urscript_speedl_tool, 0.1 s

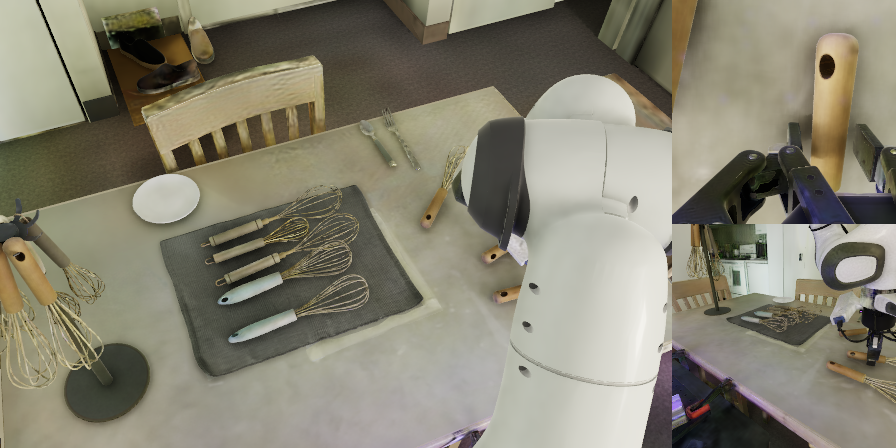R 347 938 719, -2 98 19, -54 -17 83, 41. Camera 958, 0 77 63, 100 0 0

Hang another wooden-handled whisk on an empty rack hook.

speedl(in_tool([0.001, -0.005, 0.001, 0.00, 0.00, 0.00]), a=5)
rq_move(147)
